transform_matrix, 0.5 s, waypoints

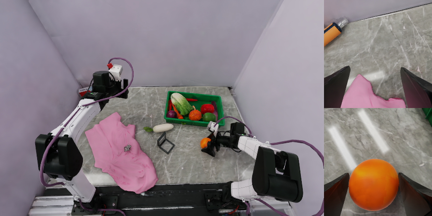R 275 -259 41, 40 74 -54, 86 -51 -7, 84. L 524 216 241, 87 -20 -45, -24 -97 -5, 85. Camera -73 5 823, 62 -3 -79, -4 -100 1
right matrix: 0.333 0.856 0.396 0.275 0.435 -0.512 0.741 -0.259 0.837 -0.075 -0.542 0.041; gripper: 0.084
left matrix: 0.428 -0.244 0.870 0.524 -0.151 -0.969 -0.197 0.216 0.891 -0.047 -0.452 0.241; gripper: 0.085

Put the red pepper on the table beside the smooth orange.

right matrix: 0.356 0.859 0.367 0.273 0.421 -0.499 0.758 -0.258 0.834 -0.115 -0.539 0.101; gripper: 0.085
left matrix: 0.427 -0.244 0.871 0.524 -0.150 -0.969 -0.198 0.216 0.891 -0.047 -0.451 0.241
